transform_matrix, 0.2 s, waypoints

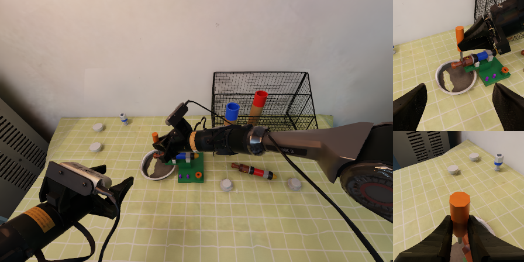R 344 148 153, 31 83 -46, 91 -40 -10, 17. L 202 216 209, 82 -30 -49, -38 -92 -6, 70. Camera 20 22 548, 69 2 -73, 1 -100 -2
right matrix: 0.264 0.913 0.311 0.344 0.385 -0.396 0.834 0.148 0.884 -0.100 -0.456 0.153; gripper: 0.017
left matrix: 0.436 -0.377 0.817 0.202 -0.230 -0.924 -0.304 0.216 0.870 -0.056 -0.490 0.209; gripper: 0.070

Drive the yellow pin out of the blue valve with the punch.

right matrix: 0.110 0.967 0.228 0.352 0.414 -0.254 0.874 0.125 0.904 -0.002 -0.428 0.153; gripper: 0.000
left matrix: 0.436 -0.377 0.817 0.202 -0.230 -0.924 -0.305 0.215 0.870 -0.055 -0.490 0.209
